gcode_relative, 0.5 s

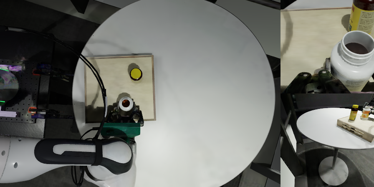R 607 -56 104, -6 82 -57, 100 6 -1, 57. Camera 666 -72 996, -1 7 -100, 100 7 0

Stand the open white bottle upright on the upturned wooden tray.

G91 G1 X-4.8 Y-1.3 Z9.6 A-0.2 B0.3 C0.2 S88.2
